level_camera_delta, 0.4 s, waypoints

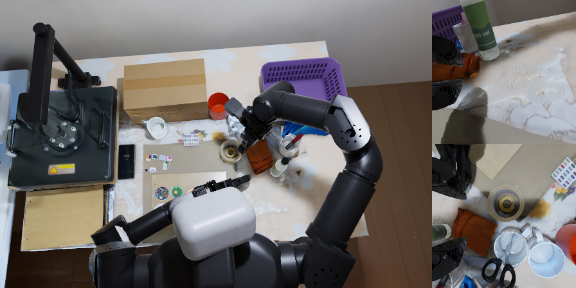R 123 1122 342, 0 100 0, 71 0 71, 60. L 122 1252 238, 72 56 41, -59 80 -5, 19. Camera 1296, -1 96 29, 100 1 0

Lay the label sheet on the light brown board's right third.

R500500500500500500501 L436424462496505551557
